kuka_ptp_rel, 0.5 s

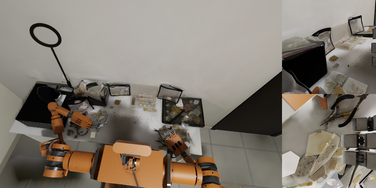R joints 75 -38 -130 -115 -140 27 146, 257 -271 40, 12 -16 -98, -98 17 -14, 41, tips -130 -51 134, -157 -111 118, -116 -125 123, -94 -152 115. L joints -97 -54 -118 86 -106 -135 -21, 413 424 151, 94 1 -34, 12 -94 33, 121, tips -132 38 143, -217 178 106, -192 209 104, -161 233 93. Camera -89 -36 1356, 53 4 -85, 10 -99 2

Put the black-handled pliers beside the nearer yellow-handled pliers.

R: PTP_REL {A1 2.87, A2 4.81, A3 -2.30, A4 1.37, A5 -0.19, A6 3.14, A7 4.16}
R: GRIP(40.2)
